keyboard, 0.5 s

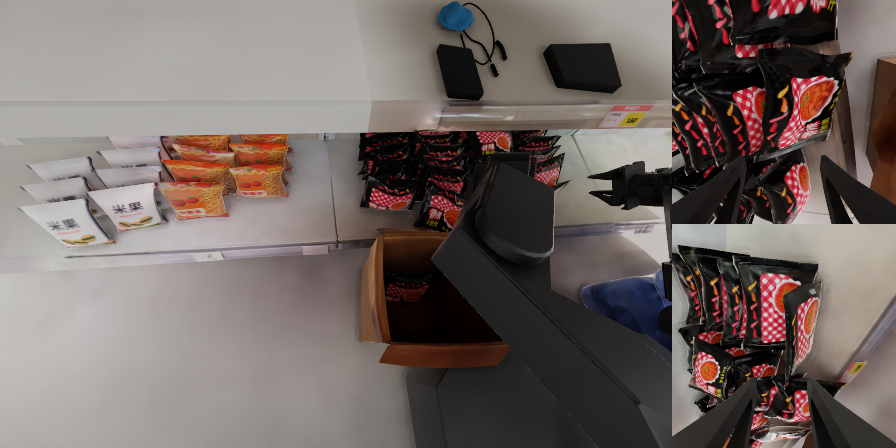R 739 635 387, -20 85 49, 34 53 -78, 39. L 397 648 345, 6 96 28, -18 28 -94, 58. Camera 820, 9 93 37, 100 -10 0

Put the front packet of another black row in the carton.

L> d14 f35 w2 k7 j1
